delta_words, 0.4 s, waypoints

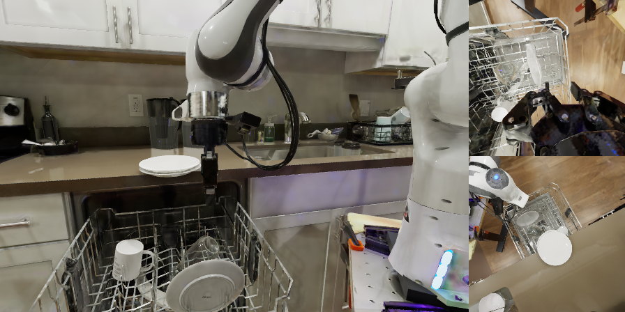R -50 195 484, 3 98 -17, 10 -17 -98, 44. Camera 224, 0 21 98, 100 0 0

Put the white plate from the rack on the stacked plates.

R left 11 down 115 away 27 tipaway 3 ccw 10 tipleft 1 close 4
